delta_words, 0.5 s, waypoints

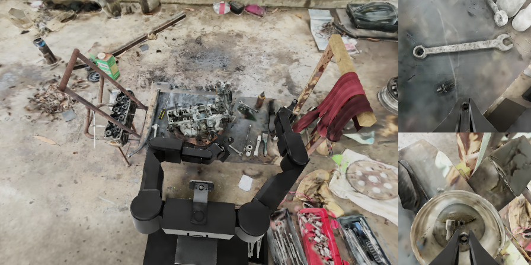R 551 1092 807, 39 81 44, 76 -2 -64, 11. L 167 1167 596, 40 85 35, 66 0 -76, 8. Camera 1205, 1 84 54, 100 -1 0

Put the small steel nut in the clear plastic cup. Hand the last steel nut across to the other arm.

R right 1 down 16 away 1 tipleft 1 close 11 L left 2 down 18 near 1 tipleft 1 close 8
